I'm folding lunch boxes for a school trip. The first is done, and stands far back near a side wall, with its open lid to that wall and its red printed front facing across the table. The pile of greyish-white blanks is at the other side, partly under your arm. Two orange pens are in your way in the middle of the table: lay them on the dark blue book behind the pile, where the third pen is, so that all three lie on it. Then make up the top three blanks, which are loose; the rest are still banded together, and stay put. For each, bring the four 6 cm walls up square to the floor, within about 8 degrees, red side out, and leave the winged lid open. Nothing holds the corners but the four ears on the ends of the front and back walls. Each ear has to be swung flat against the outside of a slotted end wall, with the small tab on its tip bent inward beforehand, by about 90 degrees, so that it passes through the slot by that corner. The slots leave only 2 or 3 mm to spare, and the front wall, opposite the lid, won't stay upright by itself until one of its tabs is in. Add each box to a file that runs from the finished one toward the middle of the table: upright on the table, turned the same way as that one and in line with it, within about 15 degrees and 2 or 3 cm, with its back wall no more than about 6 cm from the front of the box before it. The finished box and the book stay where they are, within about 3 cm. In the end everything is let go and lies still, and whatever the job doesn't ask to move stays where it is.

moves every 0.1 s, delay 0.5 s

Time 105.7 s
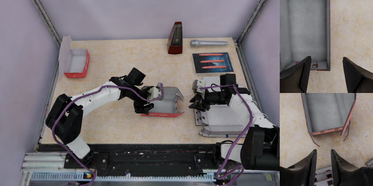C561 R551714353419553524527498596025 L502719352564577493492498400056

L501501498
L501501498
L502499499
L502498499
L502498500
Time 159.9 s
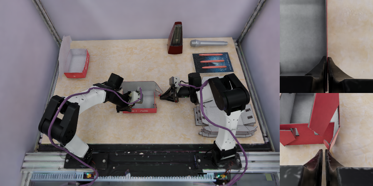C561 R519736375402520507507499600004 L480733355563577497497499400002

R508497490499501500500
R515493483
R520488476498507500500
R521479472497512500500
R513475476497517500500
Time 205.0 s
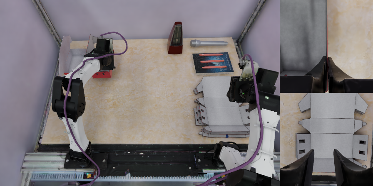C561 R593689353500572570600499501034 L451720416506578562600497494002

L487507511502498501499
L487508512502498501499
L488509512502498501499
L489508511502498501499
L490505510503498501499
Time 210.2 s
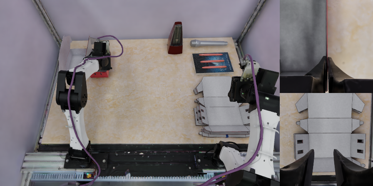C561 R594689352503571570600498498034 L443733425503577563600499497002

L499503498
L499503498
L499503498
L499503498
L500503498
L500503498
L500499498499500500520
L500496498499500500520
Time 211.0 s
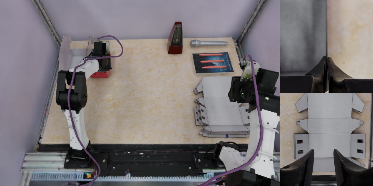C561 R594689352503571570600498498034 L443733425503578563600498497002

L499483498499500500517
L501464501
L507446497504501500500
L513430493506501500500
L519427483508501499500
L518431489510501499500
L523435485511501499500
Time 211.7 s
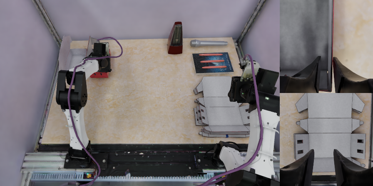C561 R594689352503571570600498498034 L442735423503580560600499497021

L524448477509500499500
L526461466506499499500
L529462462506499498500
L529459463507499497500
L533460467508499495500
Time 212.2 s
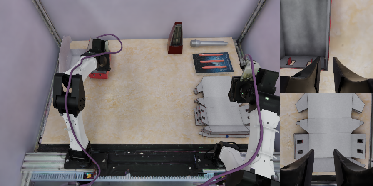C561 R594689352503571570600498498034 L444724417503582557600499497021

L535464470508498493500
L537469472507498491500
L541474474505498489500
L543475475505498487500
L545475477505498485500
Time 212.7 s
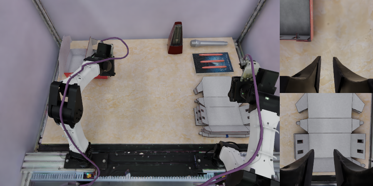C561 R594689352503571570600498498034 L452719403504583556600499495021

L535475484506498488500
L537473485506498486500
L541472485506499485500
L548474480506500483500
L542472486507500484500
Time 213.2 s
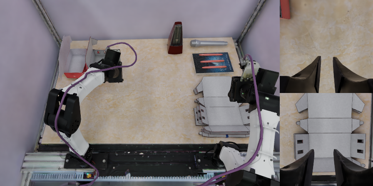C561 R594689352503571570600498498034 L465717391510583554599491495021

L542472487507500483500
L543470487507499482500
L549471483506500481500
L543471486506501483500
L545470486506500483500
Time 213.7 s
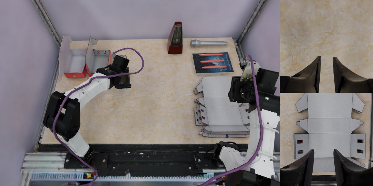C561 R594689352503571570600498498034 L476718382518584551598481497021

L545470486506499482500
L550471482506499480500
L542471486506500483500
L542469486506500482500
L544467487506499480500
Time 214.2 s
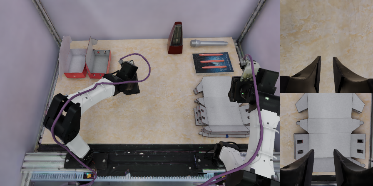C561 R594689352503571570600498498034 L488719375527583549595470497021

L551469482506500479500
L544469484506500482500
L545468485505500481500
L545469486505499480500
L550472481504499479500
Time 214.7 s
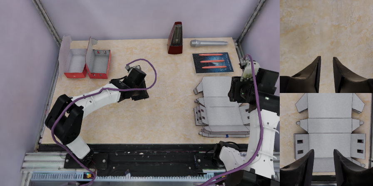C561 R594689352503571570600498498034 L499720368536580548592460499021

L542474484504500483500
L544476485503500483500
L545479488503498483500
L548482486503498483500
L554484485503499484500
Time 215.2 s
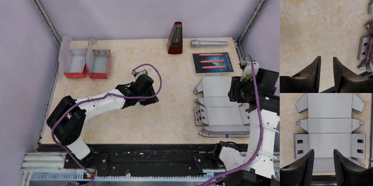C561 R594689352503571570600498498034 L512718360546575547585448499021

L556484487503499484500
L549481494504498486500
L553477499505497486500
L557472502506497485500
L552470504507498486500
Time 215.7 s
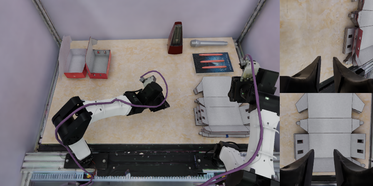C561 R594689352503571570600498498034 L525719352556570545578438500021

L550475504506498488500
L546477504506498489500
L546476505506498489500
L538474502506499490500
L533473501505499490500
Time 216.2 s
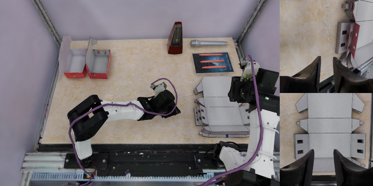C561 R594689352503571570600498498034 L539725348559568543575434501021

L532470502505499490500
L533470503505499490500
L531472501505499491500
L528474499505499492500
L527474499505499492500
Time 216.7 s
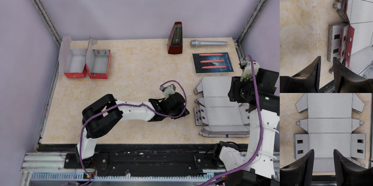C561 R594689352503571570600498498034 L549729348560567544574433501021

L526473499505499492500
L526474500505499492500
L523473500505499492500
L521472499504499492500
L519471499504499492500
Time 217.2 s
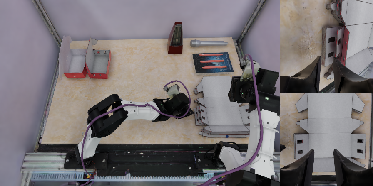C561 R594689352503571570600498498034 L554730349560566545573432501021

L518469499505499492500
L517470499505500492500
L517471498504500493500
L515473498504500493500
L511478500503500494500
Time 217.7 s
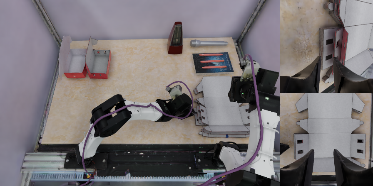C561 R594689352503571570600498498034 L557731349560566545573432501021

L505486502502499496500
L501491503
L500492502
L500493501
L500493501
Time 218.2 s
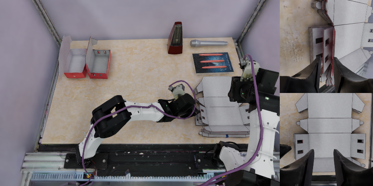C561 R594689352503571570600498498034 L561727348563562546571429499021

L500494501
L499494501
L499494501
L499495500
L500497499
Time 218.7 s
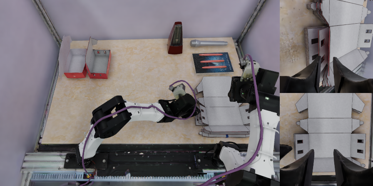C561 R594689352503571570600498498034 L562726349564561548569428499021

L500500499
L499503500
L499503500
L499503499
L499503499
L499503499
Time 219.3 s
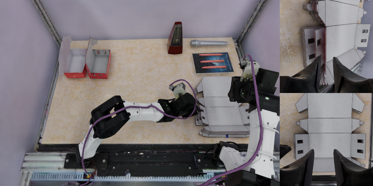C561 R594689352503571570600498498034 L562723349565559548568427499021

L499503499
L499503499
L499503499
L503506498500500499500
L506509496500500496500
L508511497500500496500
L508515497
L508518496
L508522496
L509525496498500503500
L509527497498500503500
L510524497499500503500
L510521498
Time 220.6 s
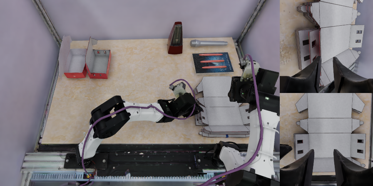C561 R594689352503571570600498498034 L564721349567556549565424498021

L511519498
L512520499
L512522499
L511523499
L509521499
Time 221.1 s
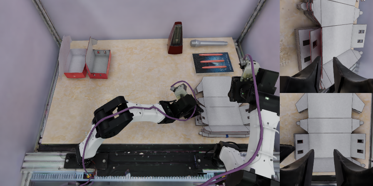C561 R594689352503571570600498498034 L565724349567556548564424499021

L506520498
L504519498
L504519498
L504519498
L504519498
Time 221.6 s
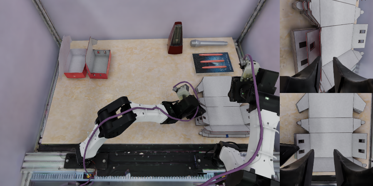C561 R594689352503571570600498498034 L568726349568555548564423498021

L503518498
L501512499
L501501501
L500497501
L499498501
L499498501
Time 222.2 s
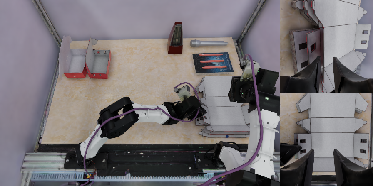C561 R594689352503571570600498498034 L570727349567556549564424498021

L499498501
hold
hold
hold
hold
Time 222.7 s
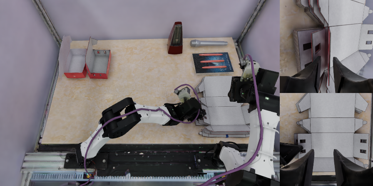C561 R594689352503571570600498498034 L570731348566557548566425499021

L499498500
L499497500
L494490500
L488482500500500502500
L483475499500501503500
L479468497500501503500
L482472497
L486484498
L489497499
L489506499499501504500
L490506499499501504500
L491504500500501503500
L492502500
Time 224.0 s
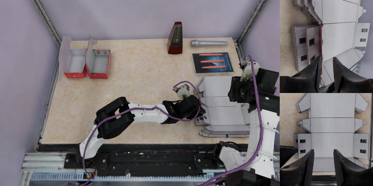C561 R594689352503571570600498498034 L567723347566557548566425499021

L495498501
L499493502
L501490501
L502492500
L502496499
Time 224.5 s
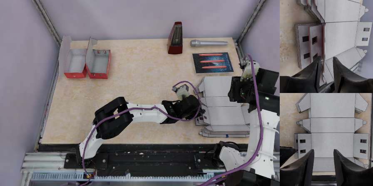C561 R594689352503571570600498498034 L565724347564560548569427499021

L502500499
L502501500
L502501500
L501501500
hold
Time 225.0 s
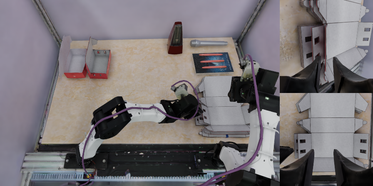C561 R594689352503571570600498498034 L564723347564560548569427498021

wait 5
L502503502
L503504505
L506506505
L509509504
L511511504
L512515503
L510517502
L510517501
L510515501
L511514500
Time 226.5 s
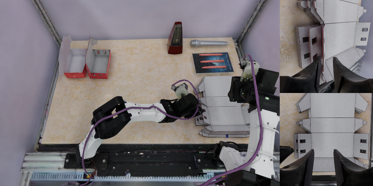C561 R594689352503571570600498498034 L565722348565559548568426498021

L510515500
L510515499
L511515499
L512516499
L512516499
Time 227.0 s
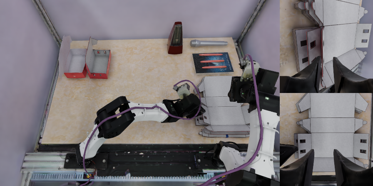C561 R594689352503571570600498498034 L567724349565559548568426498021

L511517499
L509515499
L507512498
L506510498
L505510497
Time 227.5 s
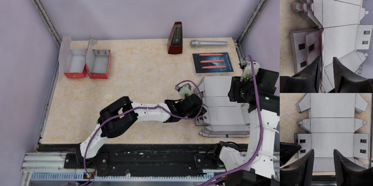C561 R594689352503571570600498498034 L570726349565559548568426498021

L505510497
L505510497
L504509497
L503507497
L501502499
